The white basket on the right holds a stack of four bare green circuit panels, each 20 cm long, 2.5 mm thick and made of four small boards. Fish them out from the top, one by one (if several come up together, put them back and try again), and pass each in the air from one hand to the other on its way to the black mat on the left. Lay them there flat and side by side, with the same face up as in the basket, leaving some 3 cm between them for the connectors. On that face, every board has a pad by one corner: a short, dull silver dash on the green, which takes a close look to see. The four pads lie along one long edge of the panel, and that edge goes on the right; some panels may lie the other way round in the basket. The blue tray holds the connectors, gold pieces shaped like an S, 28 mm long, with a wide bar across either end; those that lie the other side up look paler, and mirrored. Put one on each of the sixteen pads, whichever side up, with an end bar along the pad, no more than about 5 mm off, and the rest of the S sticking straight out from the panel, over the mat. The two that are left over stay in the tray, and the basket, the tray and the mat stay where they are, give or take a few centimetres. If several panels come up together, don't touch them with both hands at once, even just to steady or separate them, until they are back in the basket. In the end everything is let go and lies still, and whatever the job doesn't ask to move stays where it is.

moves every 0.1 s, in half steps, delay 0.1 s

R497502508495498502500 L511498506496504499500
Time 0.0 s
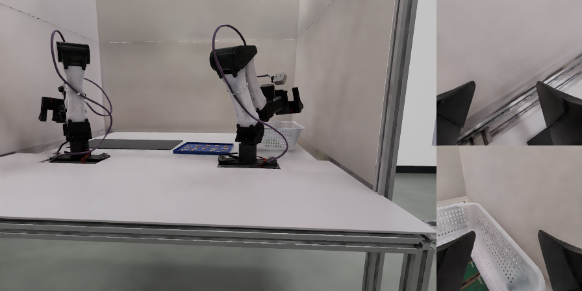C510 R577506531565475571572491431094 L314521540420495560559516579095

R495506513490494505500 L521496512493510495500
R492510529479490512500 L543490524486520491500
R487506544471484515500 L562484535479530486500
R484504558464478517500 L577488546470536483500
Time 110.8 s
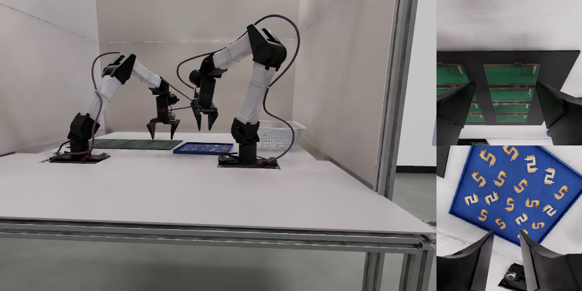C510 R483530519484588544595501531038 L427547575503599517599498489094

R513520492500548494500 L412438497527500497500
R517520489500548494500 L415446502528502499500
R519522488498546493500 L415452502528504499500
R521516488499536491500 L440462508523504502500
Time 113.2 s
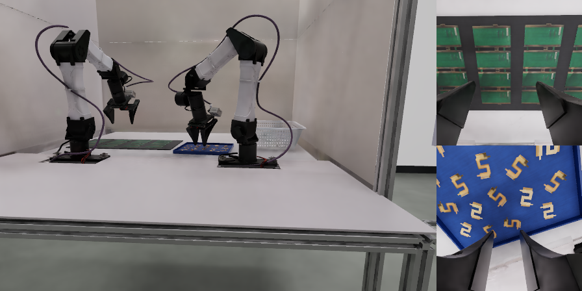C510 R481545512521592534584501445038 L383527566506586550599499489094

R523498495502508488500 L501494504
R523496495502504488500 L501496504
R523496495502502488500 L501496503
R525496496502502488500 L501496503
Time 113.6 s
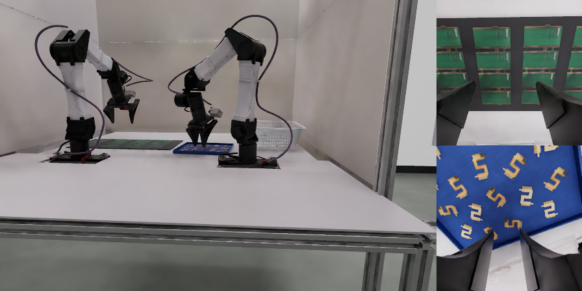C510 R481545512522592534582502442038 L383527566507586551599499488094

R520496497502502488500 L501496503
R518496498501502490500 L501496503
R511498498500500494500 L501496503
R504498499 L499496502
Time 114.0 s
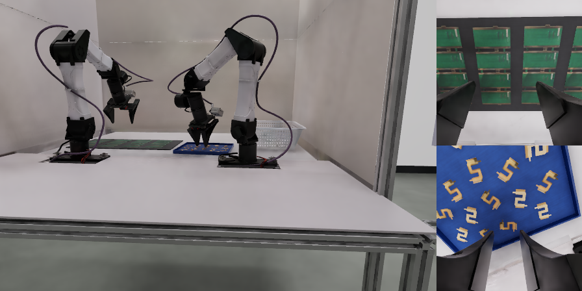C510 R483545512526590534581499441038 L383527566507586551599499488094

L499496502
R497498501 L501496503
R495498502 L501496503
R495498502
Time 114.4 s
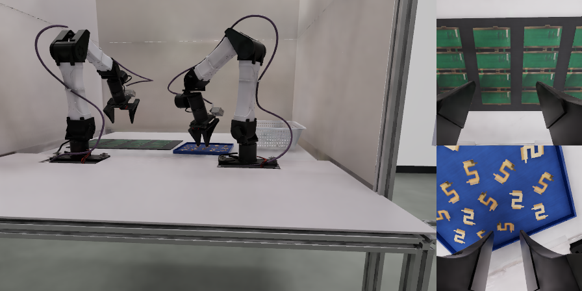C510 R484545512527590534581498441038 L383527566507586551599499488094

R495498502
R495498502
R497500503
R497500501
hold
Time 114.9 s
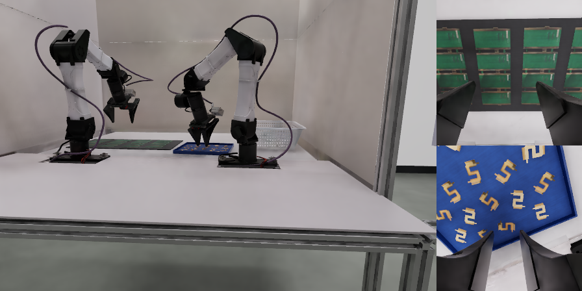C510 R484545512527590534581498441038 L383526566507586551599499488094

hold
R498504499
R498508499
R501514498
R501520498
R501520498
R503524497
R506528494
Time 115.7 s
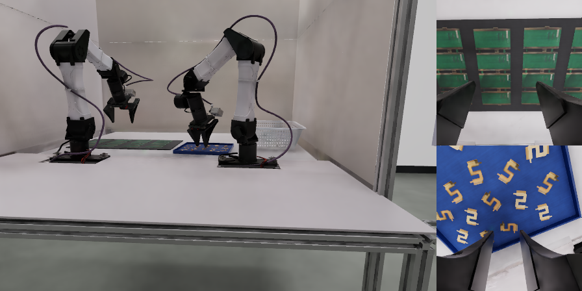C510 R483546513527590535581499441038 L383526566507586551599499488094

R507528492
R507526492
R506524494
R506520494
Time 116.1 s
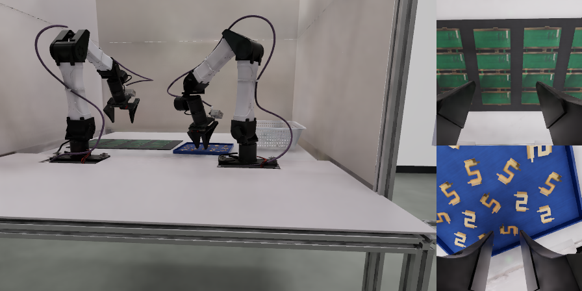C510 R483548513527590535581499441038 L383526566507586551599499488094

R506516494
R507514492
R509514493
R509514493
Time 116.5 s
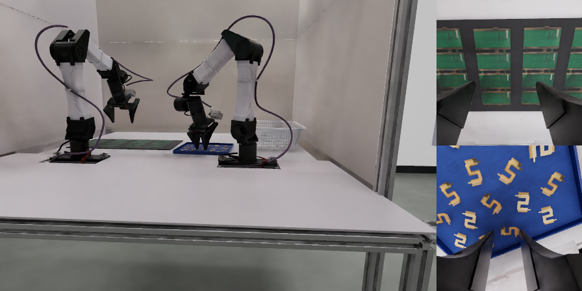C510 R482548513526590535581499441038 L383526566507586551599499488094

R509512493
R507510492
R504506495
R501504496
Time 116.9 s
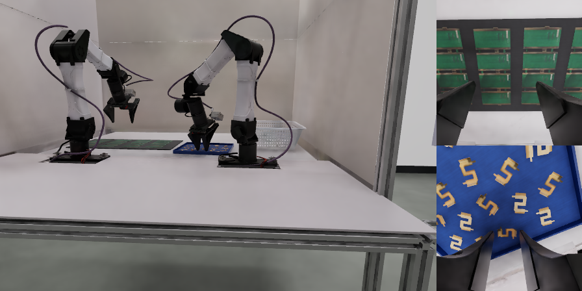C510 R483550512527590534581498441038 L383526566507586551599499488094

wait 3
R500500500
hold
R500498500499500502494
R500500500500500500494
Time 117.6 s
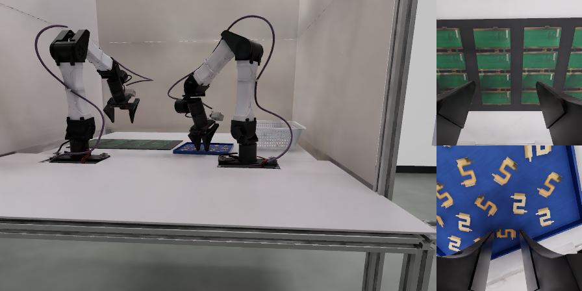C510 R484550512527590534581498442037 L383526566507586551599499488094

R501498498500500500488
R501498496500500500488
R503498497500500500488
R503498497500500500488
